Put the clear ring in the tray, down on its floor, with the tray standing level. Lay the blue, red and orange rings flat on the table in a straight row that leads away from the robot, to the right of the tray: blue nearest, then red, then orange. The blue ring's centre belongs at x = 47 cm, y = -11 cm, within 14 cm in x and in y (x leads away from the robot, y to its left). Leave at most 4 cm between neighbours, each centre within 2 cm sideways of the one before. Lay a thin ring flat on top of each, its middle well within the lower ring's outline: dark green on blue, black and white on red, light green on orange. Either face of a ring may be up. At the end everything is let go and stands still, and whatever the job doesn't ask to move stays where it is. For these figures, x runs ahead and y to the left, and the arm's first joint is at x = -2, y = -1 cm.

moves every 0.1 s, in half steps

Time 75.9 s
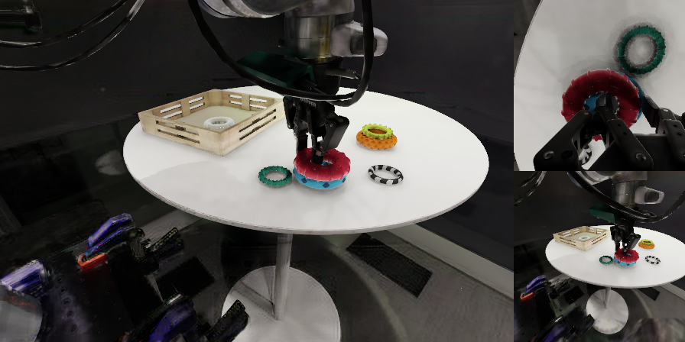C531 R522557355503600508455494589041e440422301

R512504508
R512502508
R510502507496502499460
R507502507496502499460
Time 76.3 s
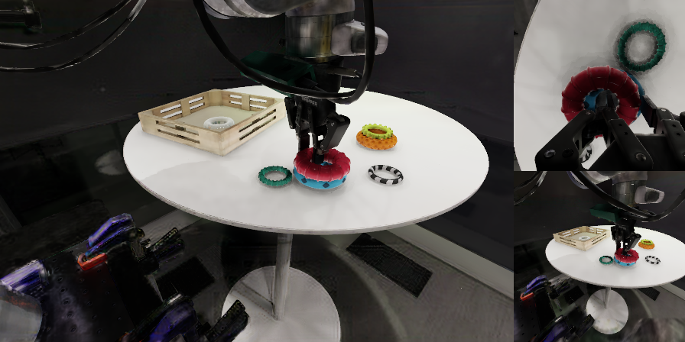C531 R523557355504600508455495589033e440422301

R505504503497502501463
R502504501497502501472
R499504497499500502472
R498504496498500503472
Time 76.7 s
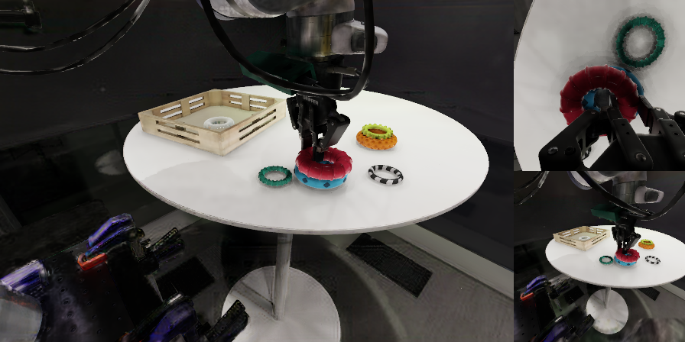C531 R524557356505600507456496590029e441422302

R496504495
R496502495
R496502495
R496502495
